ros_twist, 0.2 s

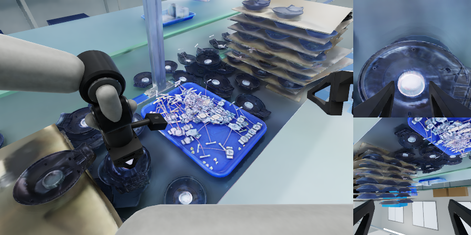R 324 -243 262, 77 4 -63, -3 100 4, 89. L 300 181 74, 0 0 -100, -85 -52 0, 42. Base. Camera 64 60 466, 70 -1 -72, 0 -100 0

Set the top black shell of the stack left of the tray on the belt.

right_twist: {linear: {x: 0.000, y: 0.000, z: 0.000}, angular: {x: 0.00, y: 0.00, z: 0.00}}
right_gripper: {position: 0.089}
left_twist: {linear: {x: 0.002, y: -0.001, z: -0.009}, angular: {x: 0.00, y: 0.00, z: 0.00}}
left_gripper: {position: 0.043}
cmd_vel: {linear: {x: 0.000, y: 0.000}, angular: {z: 0.00}}
